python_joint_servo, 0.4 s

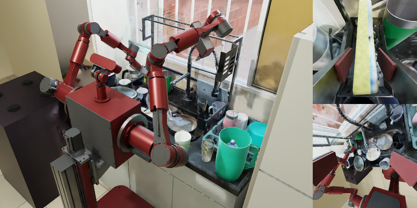R joints 50 123 -139 -62 -94 91 8, 518 -133 540, 33 51 -80, -26 -76 -59, 92. L joints -48 81 77 -95 91 -19 101, 686 342 159, 69 8 -72, 1 -99 -11, 43. Camera -634 -850 1125, 63 53 -56, 64 -76 0
right.servo_j([0.875, 2.149, -2.420, -1.084, -1.634, 1.582, 0.138])
right.gripper.move(0.092)
left.servo_j([-0.845, 1.412, 1.342, -1.650, 1.589, -0.324, 1.767])
left.gripper.move(0.043)

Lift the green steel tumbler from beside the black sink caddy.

right.servo_j([0.874, 2.154, -2.419, -1.086, -1.635, 1.581, 0.139])
left.servo_j([-0.936, 1.383, 1.321, -1.727, 1.544, -0.362, 1.818])
left.gripper.move(0.042)
